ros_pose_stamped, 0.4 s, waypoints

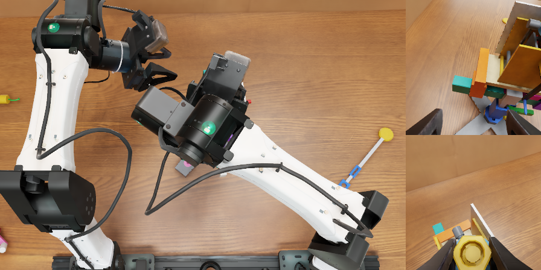R 324 -21 344, 79 -34 -50, -40 -92 0, 29. L 394 98 300, 14 -83 -55, -97 -23 10, 54. Camera 21 36 913, 34 -1 -94, -2 -100 0
right_pose: {position: {x: 0.3238, y: -0.0209, z: 0.3444}, orientation: {x: 0.849, y: -0.175, z: 0.487, w: 0.101}}
right_gripper: {position: 0.0286}
left_pose: {position: {x: 0.3941, y: 0.0979, z: 0.2996}, orientation: {x: 0.704, y: -0.526, z: 0.346, w: 0.327}}
left_gripper: {position: 0.0536}

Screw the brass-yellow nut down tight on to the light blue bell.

right_pose: {position: {x: 0.3246, y: -0.0146, z: 0.3441}, orientation: {x: 0.842, y: -0.181, z: 0.498, w: 0.101}}
right_gripper: {position: 0.0000}
left_pose: {position: {x: 0.3942, y: 0.0979, z: 0.2996}, orientation: {x: 0.704, y: -0.527, z: 0.347, w: 0.327}}
left_gripper: {position: 0.0529}
